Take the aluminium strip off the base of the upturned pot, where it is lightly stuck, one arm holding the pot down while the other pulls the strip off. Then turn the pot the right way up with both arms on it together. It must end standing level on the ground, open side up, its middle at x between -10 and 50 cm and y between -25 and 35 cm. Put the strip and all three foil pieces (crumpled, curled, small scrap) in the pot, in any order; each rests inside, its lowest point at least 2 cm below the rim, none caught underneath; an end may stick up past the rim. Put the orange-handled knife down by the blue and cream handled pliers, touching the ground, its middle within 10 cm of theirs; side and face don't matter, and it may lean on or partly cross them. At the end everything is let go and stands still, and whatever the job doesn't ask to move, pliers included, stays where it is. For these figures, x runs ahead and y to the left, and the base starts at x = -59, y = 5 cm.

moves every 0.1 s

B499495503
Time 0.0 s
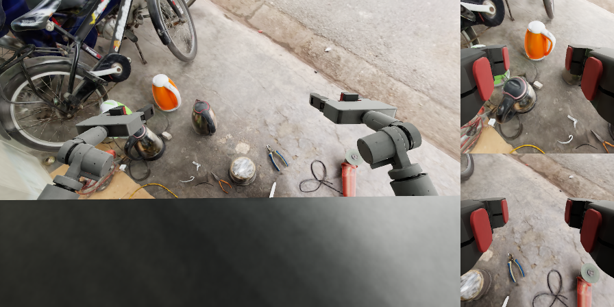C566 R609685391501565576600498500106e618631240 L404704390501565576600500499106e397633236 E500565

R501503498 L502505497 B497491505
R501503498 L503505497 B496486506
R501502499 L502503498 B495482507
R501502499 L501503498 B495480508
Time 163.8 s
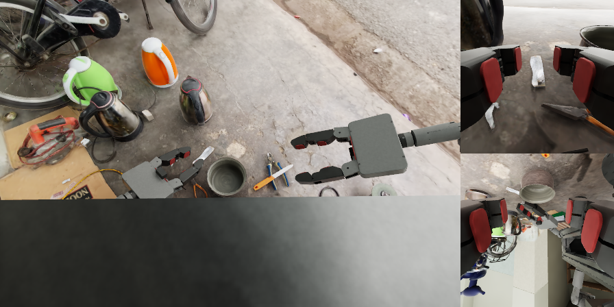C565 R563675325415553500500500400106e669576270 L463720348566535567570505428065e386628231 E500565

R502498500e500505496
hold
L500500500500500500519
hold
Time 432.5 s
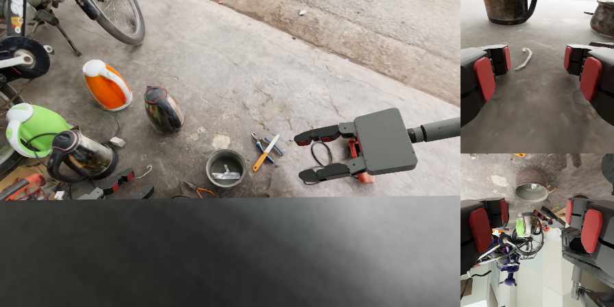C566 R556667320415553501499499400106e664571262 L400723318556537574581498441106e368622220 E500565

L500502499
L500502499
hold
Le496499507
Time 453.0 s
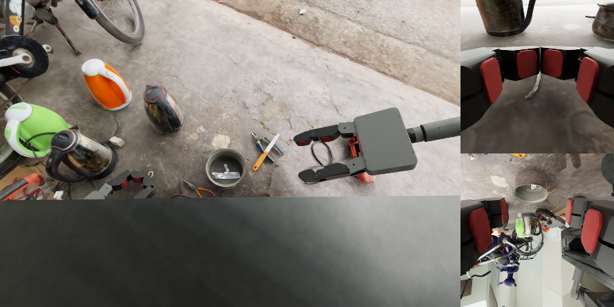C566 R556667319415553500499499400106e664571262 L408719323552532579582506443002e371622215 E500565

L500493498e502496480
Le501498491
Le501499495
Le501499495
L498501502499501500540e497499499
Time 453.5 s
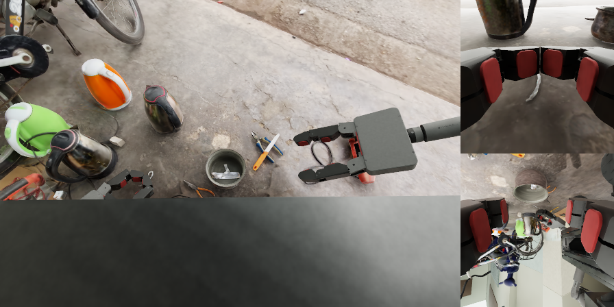C566 R556667319415553500499499400106e664571262 L408718323552533579582506443002e371621212 E500565

L496501502499502500540e494499503
L495501502500502501540
L495501502500502500540
L496500503500502500540
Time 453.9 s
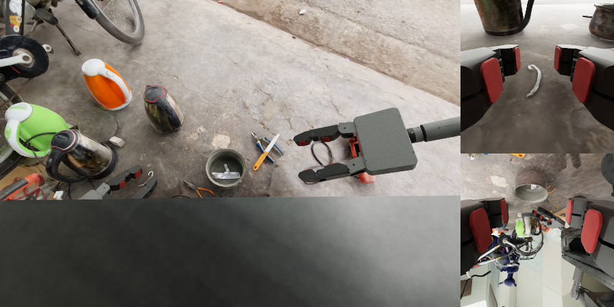C566 R556667319415553500499499400106e664571262 L407719322554534577580505441071e369621214 E500565

L496499503500501500535
L497500502500501500540
L497501502500502500514
L497501502
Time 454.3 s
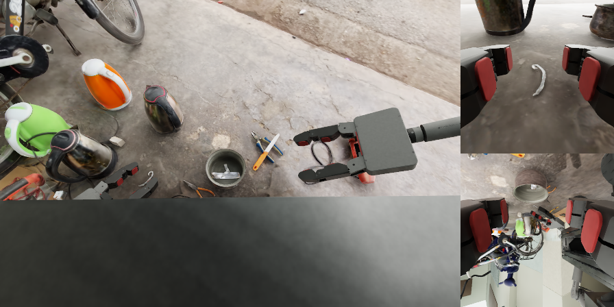C566 R556667319415553500499499400106e664571262 L405719323556534576579505439103e367621217 E500565

L497500502500501500509
L497500502
L497500502500501500500
L497500502499502500500
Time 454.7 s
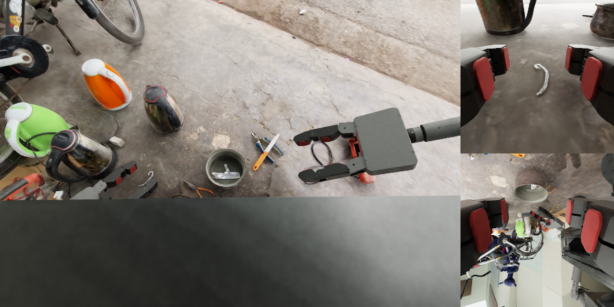C566 R556667319415553500499499400106e664571262 L404719324557535575578504438106e365621220 E500565

L496500502
L497500501
L497500502500501500500
L498500501e498500511
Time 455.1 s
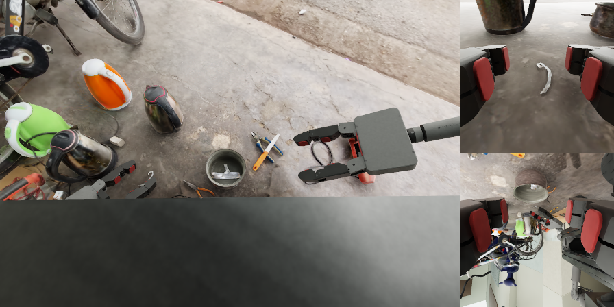C566 R556667319415553500499499400106e664571262 L402719324558535573577504437106e363620222 E500565

hold
Le500501505
Le499501505
Le499501505
L504501498500497500500e509502486
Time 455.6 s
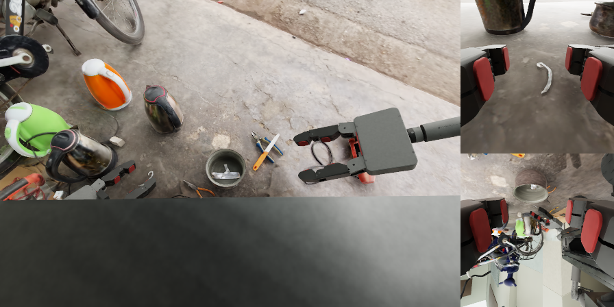C566 R556667319415553500499499400106e664571262 L402719325558535574577505437106e364621221 E500565

L508501495500494500500e518503472
L509501492500493500500
L508502491500494500500
L506500494500495500500
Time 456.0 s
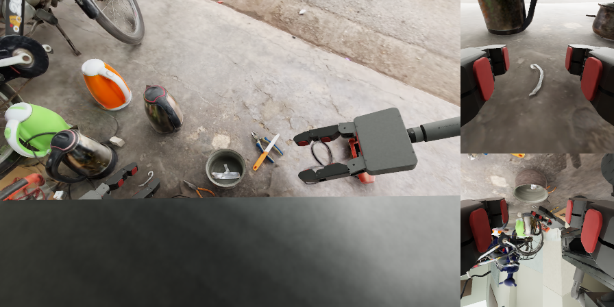C566 R556667319415553500499499400106e664571262 L406719322552535578582505444106e371621211 E500565

L506501495500495500500
L505502495500496500500
L504501496500497500500
L504500497500497500500
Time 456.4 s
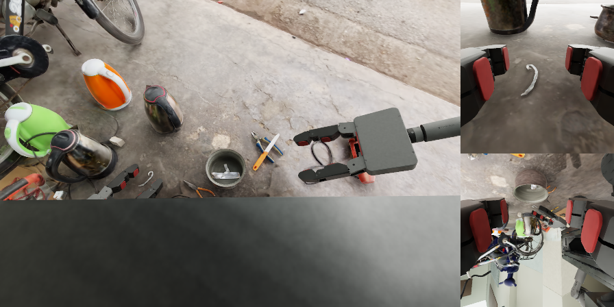C566 R556667319415553500499499400106e664571262 L408719321547534581585505448106e377621206 E500565

L504500496500496500500
L504501496500497499500
L504501497500497499500
L503500498e512499492
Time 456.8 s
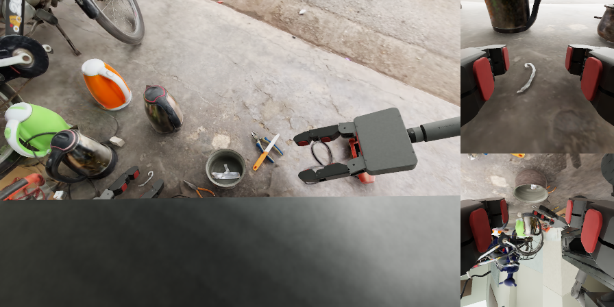C566 R556667319415553500499499400106e664571262 L409719320543534583588505452106e381621203 E500565

L503500498500498500500
L503501497499497500500
L502501498
L503501497500498500500
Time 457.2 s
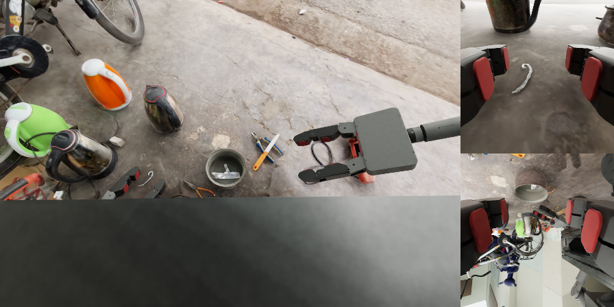C566 R556667319415553500499499400106e664571262 L411719319541534585589504455106e385620200 E500565

L503500497500497500500
L503500498
L503501498500498500500
L503501498500497500500
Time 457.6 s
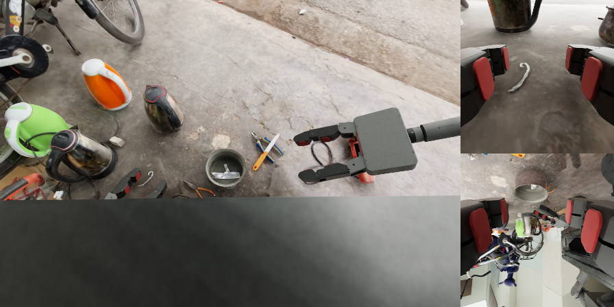C566 R556667319415553500499499400106e664571262 L412719318538535586591504458106e389620199 E500565

L503500498
L502500498
hold
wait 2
L498501502501502500500
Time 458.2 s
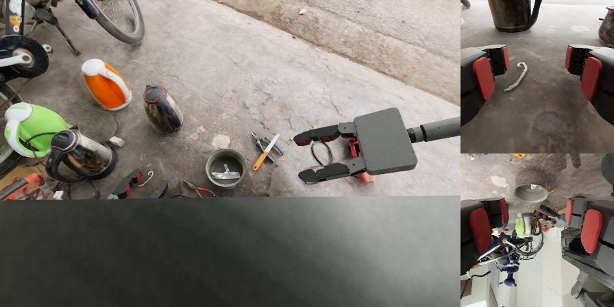C566 R556667319415553500499499400106e664571262 L413719317537534586591504459106e390620198 E500565

L496501504501503500500
L495500504500503500500
L496499505500503500500
L497500504501503500500
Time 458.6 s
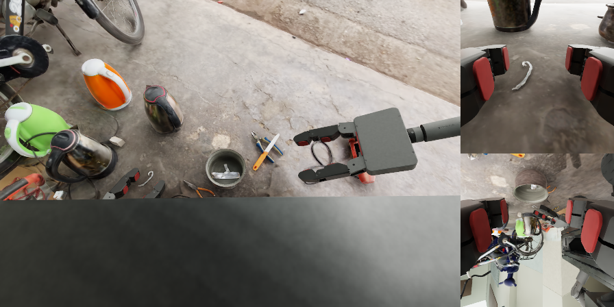C566 R556667319415553500499499400106e664571262 L410719318540534585589505455106e386620200 E500565

L498500503501503500500
L498500503
L498500503500502500500
L498500503500503500500
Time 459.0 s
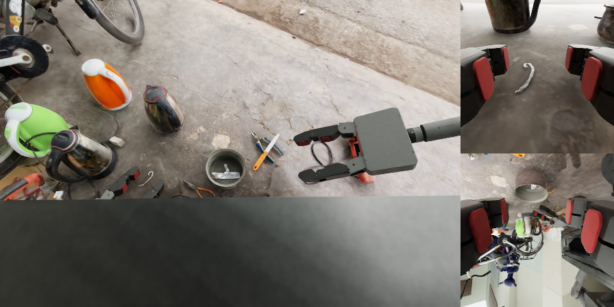C566 R556667319415553500499499400106e664571262 L409719320543534584588505452106e382621203 E500565

L498500503500503499500
L498500503500502499500
L497500503501502500500e496503511
L497500503501503500500
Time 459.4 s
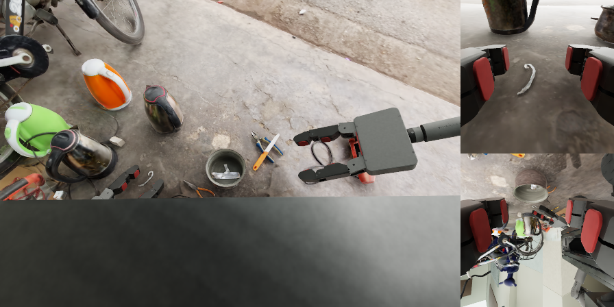C566 R556667319415553500499499400106e664571262 L409719320547533582586504449106e379622207 E500565

L498500503
L498500503500502500500
L498500503500503500500
L498500502
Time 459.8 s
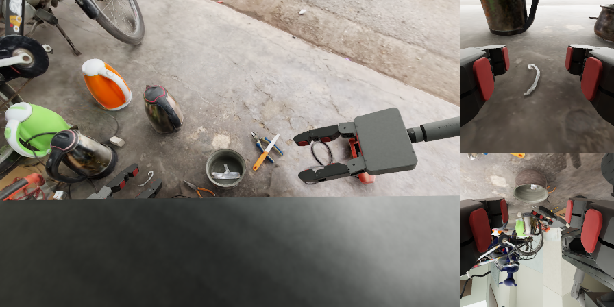C566 R556667319415553500499499400106e664571262 L407719322549533580584505446106e376622211 E500565

hold
hold
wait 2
L500502500
L501503499
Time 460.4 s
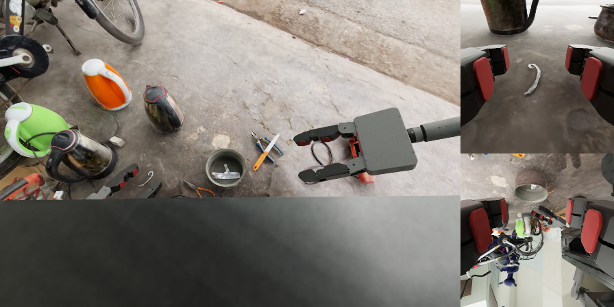C566 R556667319415553500499499400106e664571262 L407720322550533580584504446106e375622212 E500565

L501503499
L501503499501500499500
L500503499
L500502500
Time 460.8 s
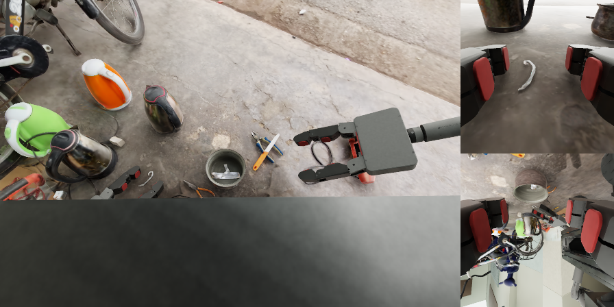C566 R556667319415553500499499400106e664571262 L409721320551532580584503446106e374623216 E500565

L500503499
L501503499
L501504498
L500503499
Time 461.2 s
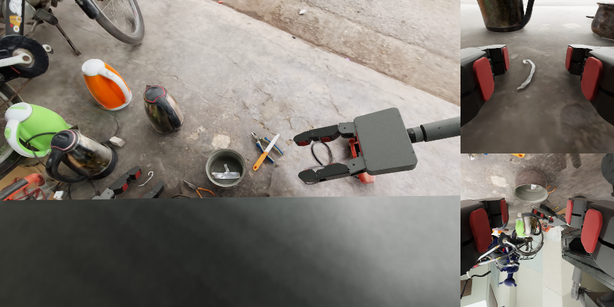C566 R556667319415553500499499400106e664571262 L409722320551532580584504446106e374623218 E500565

Le502502510
L499501501e503502510
L500502500
L501502500
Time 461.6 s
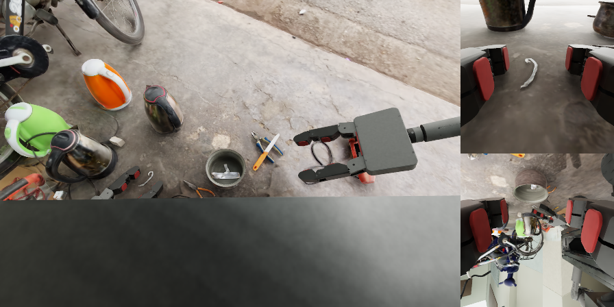C566 R556667319415553500499499400106e664571262 L408723320550532580584504446106e374624221 E500565

L500502500e496501511
L500502500
L501502500e496500514
L500502500e495500514
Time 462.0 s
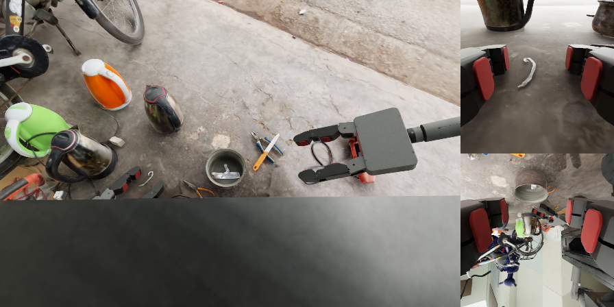C566 R556667319415553500499499400106e664571262 L409723320550532580584505446106e374624223 E500565

L500500500
hold
hold
hold
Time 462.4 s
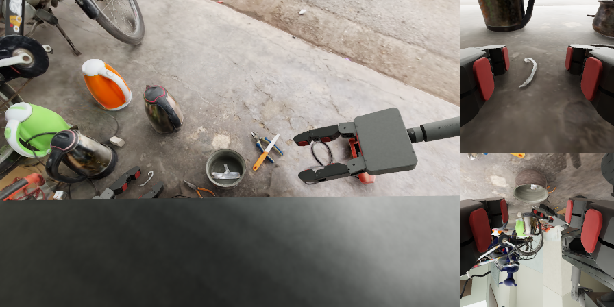C566 R556667319415553500499499400106e664571262 L408723320550532580584505446106e374624224 E500565

L499501499
L498501498
L499501498
hold
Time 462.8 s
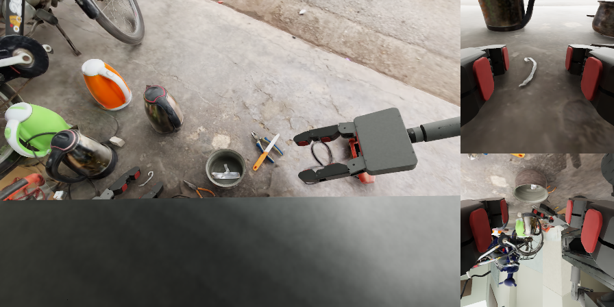C566 R556667319415553500499499400106e664571262 L408723320550531581584505446106e373624225 E500565

hold
hold
hold
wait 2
L499501500500500500480
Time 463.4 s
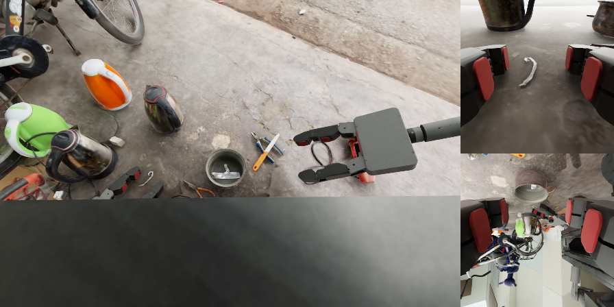C566 R556667319415553500499499400106e664571262 L408723320550531581584504446086e372624226 E500565

L498501500500500500480
L499500501500500500496
L498502501500500500482
L500500500500500500527
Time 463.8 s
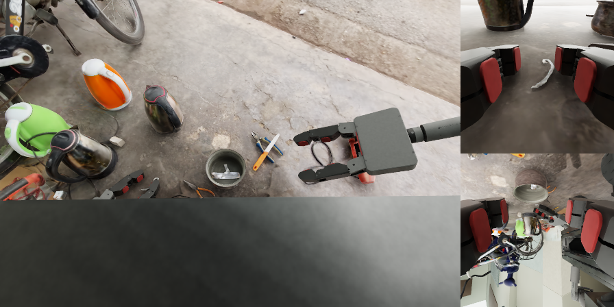C566 R556667319415553500499499400106e664571262 L408723319551531580584505445071e372624227 E500565

L500500500
L499501500500500501517
hold
L500499500500500500540
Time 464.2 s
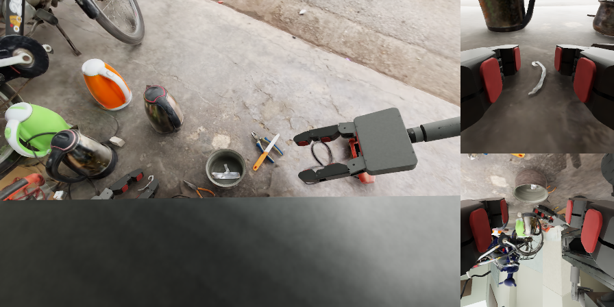C566 R556667319415553500499499400106e664571262 L407723320551531580584506445073e371624228 E500565

L500498500500500500539
L500498499499500500516
L500497499e513501479
L501500497
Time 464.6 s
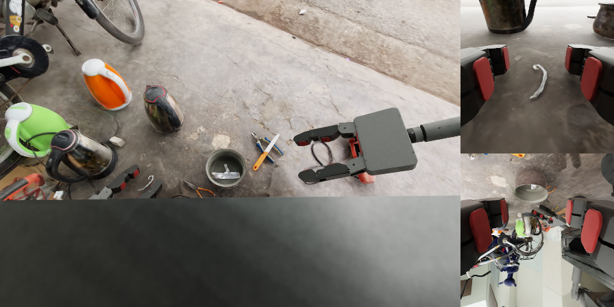C566 R556667319415553500499499400106e664571262 L407722321551532580584505445106e376624220 E500565

L501501498
hold
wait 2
L501500499
L501500498
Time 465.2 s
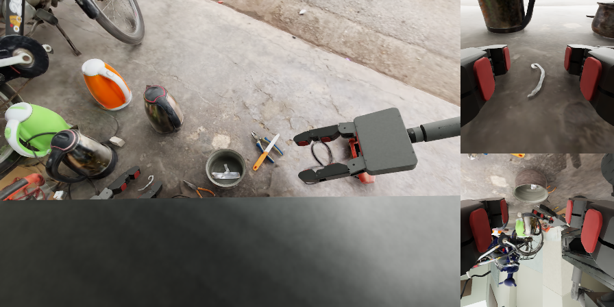C566 R556667319415553500499499400106e664571262 L408722320551532580583505445106e376624220 E500565

L502500496
L502500496
L502500496
L501500497
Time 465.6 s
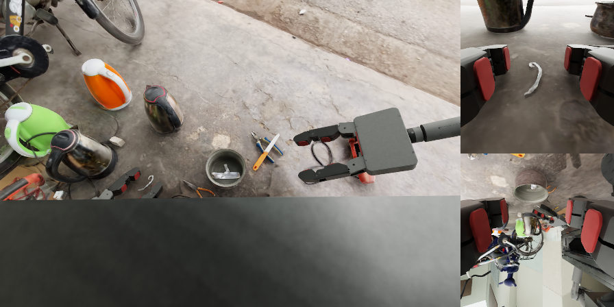C566 R556667319415553500499499400106e664571262 L408722318550532580584505445106e377624218 E500565

L501500497500501500500
L501500497
L502500497
L501501498
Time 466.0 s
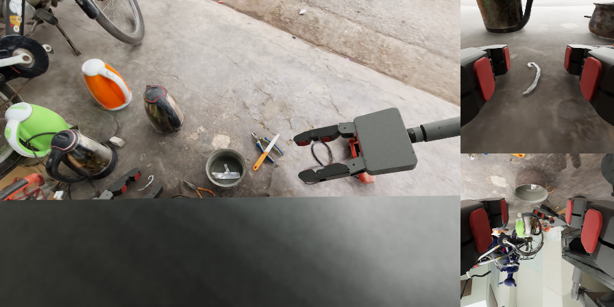C566 R556667319415553500499499400106e664571262 L409722318551532580583505445106e377624218 E500565

L500503499
L500502500
L500502500
hold
